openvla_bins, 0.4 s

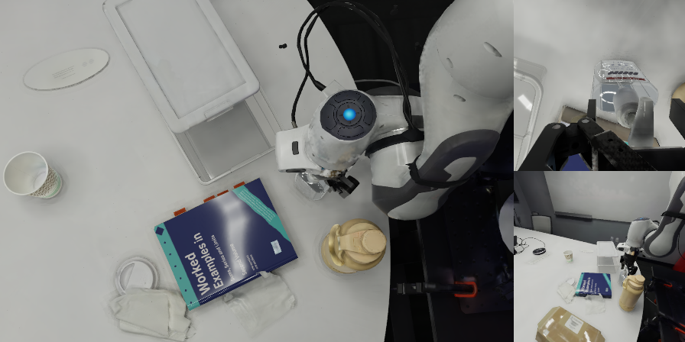R 116 7 1019, 0 22 97, 74 65 -15, 72. Camera 1130, 0 -21 -98

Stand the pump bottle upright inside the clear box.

128 128 130 128 128 128 167
